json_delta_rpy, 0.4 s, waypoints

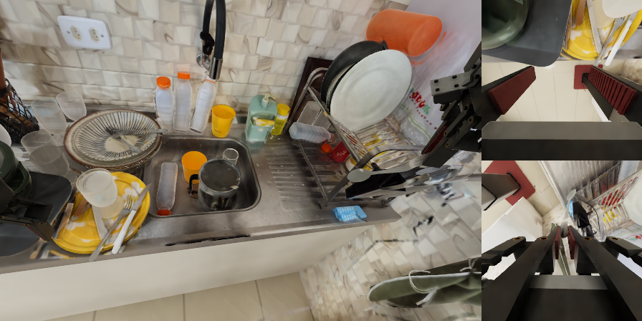R 318 -216 542, 2 -42 -91, 84 -48 24, 12. L 376 454 263, 0 -1 -100, -3 -100 1, 86. Camera 161 179 721, 62 -29 -73, -20 -96 21

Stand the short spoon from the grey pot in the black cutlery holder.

{"right": {"position": {"x": 5.5, "y": -106.9, "z": 23.0}, "rotation": {"roll": -5.1, "pitch": 3.6, "yaw": 15.4}, "grip": 0.00}, "left": {"position": {"x": 0.0, "y": -0.1, "z": 0.1}, "rotation": {"roll": 0.1, "pitch": 0.0, "yaw": 0.0}}}
